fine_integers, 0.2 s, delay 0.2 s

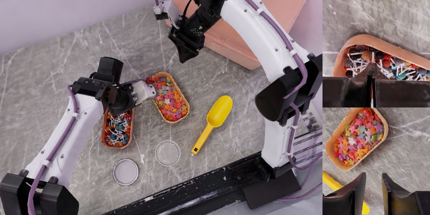R 415 -169 163, 5 55 -83, 79 -53 -31, 25. L 350 58 60, 0 -33 -94, -100 -1 0, 2. Camera 146 -8 752, 23 -7 -97, -35 -94 -1
41489,-16857,16350,-23462,-11309,-4017,2502,34997,5849,5981,20452,-20354,3490,178

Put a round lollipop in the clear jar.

41486,-16843,16358,-23453,-11307,-4020,2454,35196,5756,7391,20403,-20426,4079,0
